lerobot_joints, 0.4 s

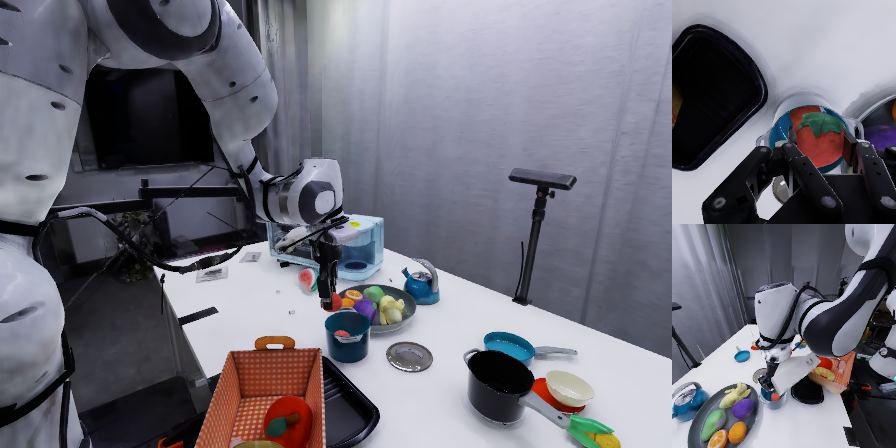R joints 18 21 3 -124 -5 147 70, 530 205 142, 2 -2 -100, 70 72 0, 45. Camera 121 -423 552, 55 79 -27, 82 -57 -3
{"j1.pos": 18.0, "j2.pos": 20.6, "j3.pos": 3.3, "j4.pos": -124.5, "j5.pos": -4.9, "j6.pos": 146.6, "j7.pos": 69.9, "grip.pos": 51}

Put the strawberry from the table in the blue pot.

{"j1.pos": 16.1, "j2.pos": 22.9, "j3.pos": 3.7, "j4.pos": -121.4, "j5.pos": -3.1, "j6.pos": 145.2, "j7.pos": 66.4, "grip.pos": 5}
